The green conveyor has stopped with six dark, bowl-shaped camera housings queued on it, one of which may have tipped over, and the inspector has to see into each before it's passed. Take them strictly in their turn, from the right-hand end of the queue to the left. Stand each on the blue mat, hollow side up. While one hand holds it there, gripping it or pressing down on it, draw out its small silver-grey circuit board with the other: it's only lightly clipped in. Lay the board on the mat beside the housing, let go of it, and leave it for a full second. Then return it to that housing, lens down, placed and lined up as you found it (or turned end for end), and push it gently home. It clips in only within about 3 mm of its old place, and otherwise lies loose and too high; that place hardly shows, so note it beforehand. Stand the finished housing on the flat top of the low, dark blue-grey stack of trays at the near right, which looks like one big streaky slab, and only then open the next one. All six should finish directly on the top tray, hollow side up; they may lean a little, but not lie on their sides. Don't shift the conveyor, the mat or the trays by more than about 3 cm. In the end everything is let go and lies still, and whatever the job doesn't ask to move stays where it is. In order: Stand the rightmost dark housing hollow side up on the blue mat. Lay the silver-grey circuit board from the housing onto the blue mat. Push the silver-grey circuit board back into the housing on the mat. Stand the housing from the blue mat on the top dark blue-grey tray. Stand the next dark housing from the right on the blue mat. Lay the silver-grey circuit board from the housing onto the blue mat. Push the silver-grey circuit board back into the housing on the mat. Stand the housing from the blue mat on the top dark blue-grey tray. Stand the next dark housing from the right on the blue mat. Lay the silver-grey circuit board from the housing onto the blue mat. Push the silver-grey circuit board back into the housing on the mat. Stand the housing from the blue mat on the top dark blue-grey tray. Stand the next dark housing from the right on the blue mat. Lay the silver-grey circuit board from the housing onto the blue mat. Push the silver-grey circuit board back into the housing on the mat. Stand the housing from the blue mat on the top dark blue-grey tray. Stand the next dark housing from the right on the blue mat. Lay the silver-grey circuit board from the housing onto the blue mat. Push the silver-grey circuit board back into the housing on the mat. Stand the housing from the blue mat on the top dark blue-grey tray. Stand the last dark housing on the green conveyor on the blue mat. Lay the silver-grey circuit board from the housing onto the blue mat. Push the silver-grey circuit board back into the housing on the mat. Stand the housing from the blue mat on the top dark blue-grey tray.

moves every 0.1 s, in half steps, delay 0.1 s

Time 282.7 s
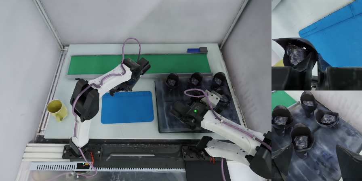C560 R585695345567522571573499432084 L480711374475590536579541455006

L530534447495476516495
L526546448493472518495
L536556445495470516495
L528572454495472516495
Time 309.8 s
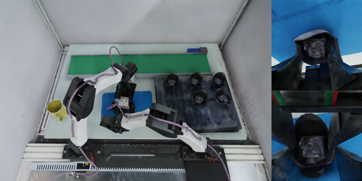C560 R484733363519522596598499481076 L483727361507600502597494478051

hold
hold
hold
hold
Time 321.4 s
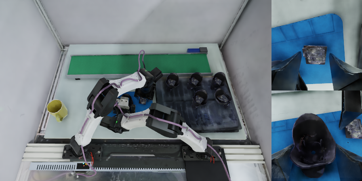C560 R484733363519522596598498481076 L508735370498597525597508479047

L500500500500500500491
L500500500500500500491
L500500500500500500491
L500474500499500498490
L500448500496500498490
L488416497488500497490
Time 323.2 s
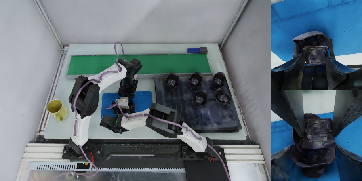C560 R484733363519522596598498481075 L485724363501600501598499481039

L481496492498504491490
L488498491500504493490
L492500489500504493490
L492502489500504493490
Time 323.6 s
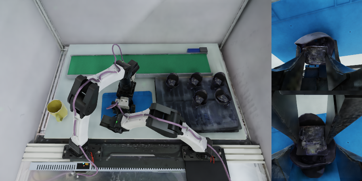C560 R484733363519522596598498481075 L483726363503600499598497481039

L492504489500504493490
L492504489498504494490
L493500490499504496490
L493494490499504496490
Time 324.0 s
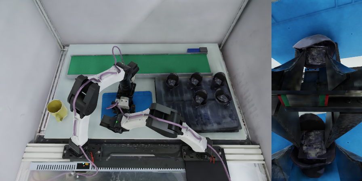C560 R484733363519522596598498481075 L483729362504600499598496480039

L490494490
L489492488
L489492488
L489492488
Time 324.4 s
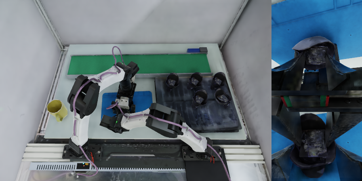C560 R484733363519522596598498481075 L484729362504600500598496480039

L489492488
L490490490
L494486495
L496490498
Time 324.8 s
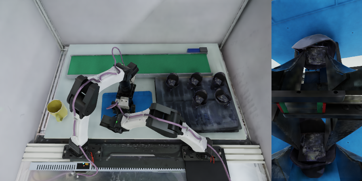C560 R484733363519522596598498481075 L483729361505600498598495479039

L496496498
L496500498
L498502497
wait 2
L498508497
L496512495497498502490
L496514495
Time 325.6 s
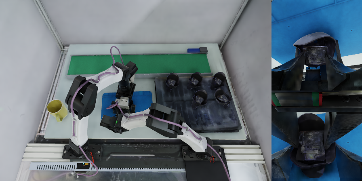C560 R484733363519522596598498481075 L482728361506600499597494478039

L500512500
L501512502497498502490
L501512502
L501514502
L503516500
L502520499494498502490
L502522499494498502490
L503528498492498503490
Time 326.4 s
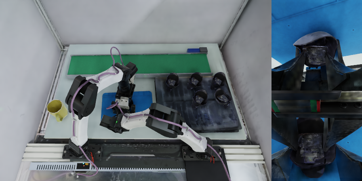C560 R484733363519522596598498481075 L482728360505600498597494478039

L503532498491498504490
L503532498492498503490
L502526499494498502490
L502520499494498502490
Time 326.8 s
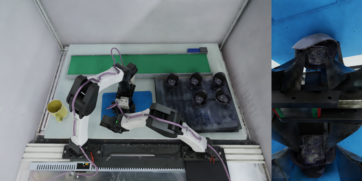C560 R484733363519522596598498481075 L482730360505600497598494479039

L502520499494498502490
L502520499495500504490
L500520497495500504490
L502516499
L500512500
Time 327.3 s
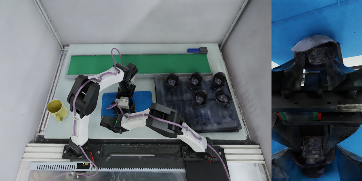C560 R484733363519522596598498481075 L482731360505600495598494479039

L500512500
L499510498
L498510497
L498510497
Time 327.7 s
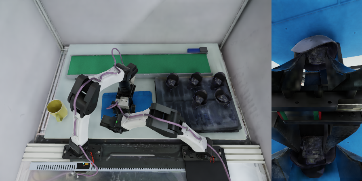C560 R484733363519522596598498481075 L482731360505600495598494479039

L499510498
L499510498
L499510498
L499510498
L499510498
L499510498498500501519
L499510498498500501519
L499508498498500501516
L495502496500500503508
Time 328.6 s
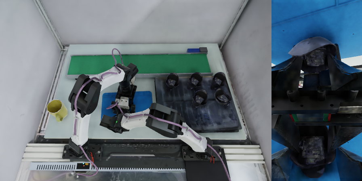C560 R484733363519522596598498481075 L483732360506600493598493479048

L495502496500500503508
L495502496500500503508
L494474502500498503508
L493446508500494503508
L476428521501486502507
L454414525500478503505
L440412530501472502500
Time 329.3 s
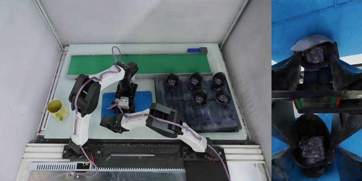C560 R484733363519522596598498481075 L483729362506600493598493481056

R500482500 L424416535501468502500
R500462500 L421420538504468499500
R500442500 L422422539508470497500
R499440498 L446430531511478494500
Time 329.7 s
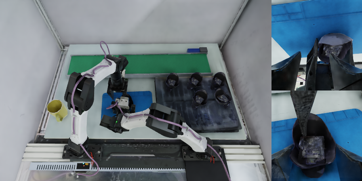C560 R483733363519523596598498481075 L471724366503599489600497497056

R500442500 L447426533514478495500
R502442503507500502490 L444424535515478494500
R501444504510502503490 L431420542515474494500
R501442504510502503490 L445426537515480494500
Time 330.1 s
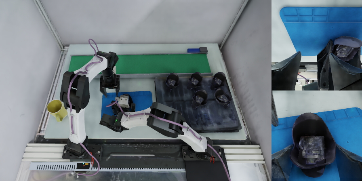C560 R483733363518527594598496482075 L461722370503599488600498509056

R502442506511502502490 L444426535515480494500
R501444504512502503490 L443426533515480496500
R499446508514502505490 L455430529514484495500
R497450510515504506490 L468438524514490495500
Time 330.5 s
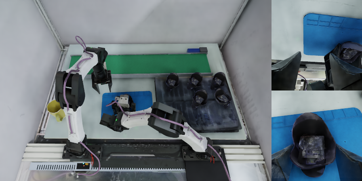C560 R484732362518529594598494483075 L452718376505599490598498521056

R497460510515504506490 L488450511512496496500
R500476507512504503490 L501456504510502497500
R500486507511504502490 L505456504512502496500
R499490506508502501490 L506456505512502496500
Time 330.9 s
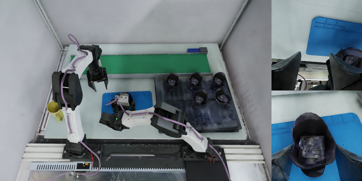C560 R484727363518526595598496482075 L448717377505599491597497526056

R498494504507502502490 L506456505512502496500
R497468502 L505458506512502496500
R496440501501504502490 L505462506512502496500
R496428501 L502474503508502497500
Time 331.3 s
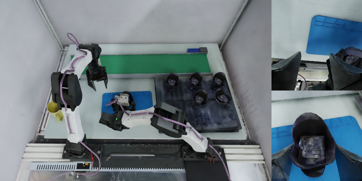C560 R484725363519523595598496481075 L448713378506600495597496525056

R512410499500506503490 L503490500
R538410497500510503490 L503504500
R554416495497510500490 L503510500
R572438499497512500490 L503510500
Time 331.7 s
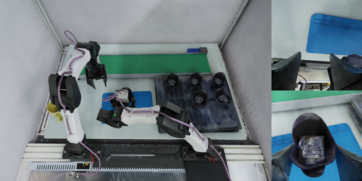C560 R485713363521523595598498479075 L448710378506600497597495524056

R590462500497512500490 L503510500
R604482499498512497490 L503508500
R587502502496512495490 L503508500
R584508504498512497490 L503508500
